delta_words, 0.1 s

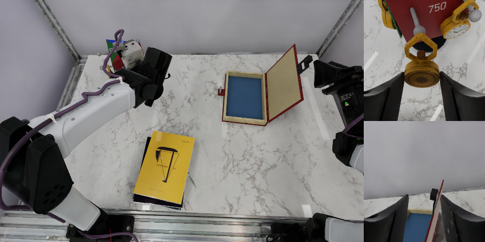R 372 421 402, -8 -27 96, 94 29 16, 47. L -173 531 436, -46 53 71, 84 1 54, 52. Camera 704, -4 87 48, 100 5 0

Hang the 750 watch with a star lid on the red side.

R right 0 tipaway 0 close 1 L left 1 up 3 away 4 tipaway 1 ccw 1 close 14
